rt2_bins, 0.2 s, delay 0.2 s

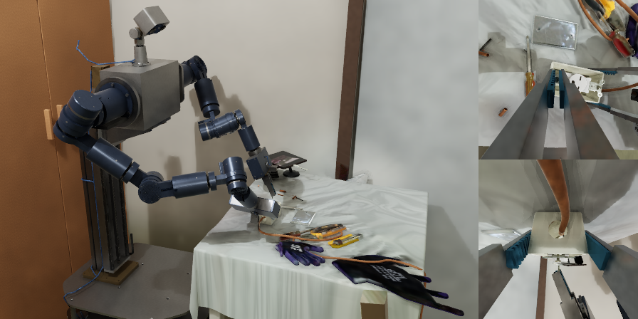R 499 -43 33, 7 76 -65, -100 9 0, 61. L 504 37 92, 44 -3 -90, 11 -99 8, 5. Camera 994 -1677 871, -32 88 -34, 94 34 0

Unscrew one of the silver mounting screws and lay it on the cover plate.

0 128 128 128 128 128 128 109 136 131 128 137 121 110 255
